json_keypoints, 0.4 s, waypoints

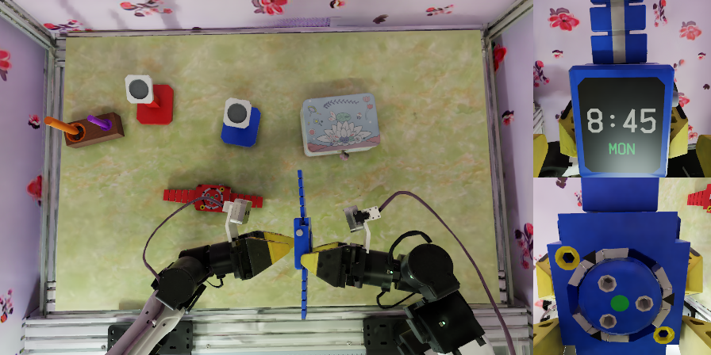R 222 -50 271, 16 97 -21, -2 -21 -98, 66. L 243 -15 265, 20 -96 18, 0 19 98, 93. Camera 307 20 862, 9 0 -100, -2 -100 0
{"right": {"points": [203.2, -165.5, 295.9, 223.1, -40.8, 313.3, 221.5, -58.4, 229.2]}, "left": {"points": [218.9, 100.9, 243.0, 242.6, -4.2, 320.3, 243.0, -25.1, 209.6]}}

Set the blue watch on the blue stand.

{"right": {"points": [203.2, -165.5, 295.8, 222.9, -42.2, 306.6, 221.7, -57.0, 235.9]}, "left": {"points": [227.4, 81.2, 244.6, 246.4, -23.2, 324.2, 245.9, -46.4, 213.6]}}
